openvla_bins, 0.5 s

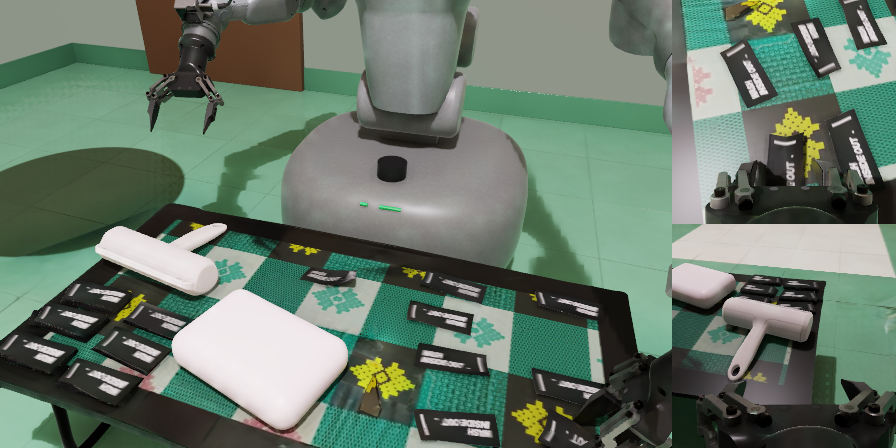R -286 -168 914, -10 93 -34, -99 -6 10, 97. L 252 224 528, -34 65 67, 52 -47 72, 57. Camera 490, 0 -84 -55

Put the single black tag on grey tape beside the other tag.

128 128 128 128 128 128 255 127 130 129 127 129 129 70
